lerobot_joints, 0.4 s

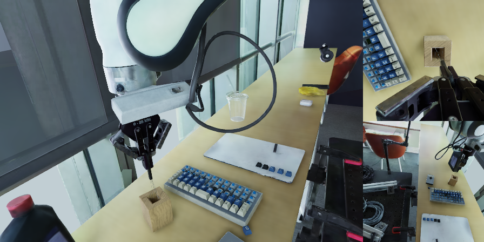R joints 19 44 6 -82 -5 126 49, 666 284 176, 0 0 -100, 38 92 0, 8. Camera 352 557 450, 56 -72 -41, -81 -57 -9
{"j1.pos": 18.8, "j2.pos": 44.2, "j3.pos": 5.7, "j4.pos": -82.1, "j5.pos": -5.3, "j6.pos": 126.2, "j7.pos": 48.6, "grip.pos": 9}

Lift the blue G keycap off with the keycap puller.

{"j1.pos": 18.7, "j2.pos": 45.2, "j3.pos": 5.4, "j4.pos": -81.1, "j5.pos": -5.2, "j6.pos": 126.4, "j7.pos": 48.3, "grip.pos": 0}
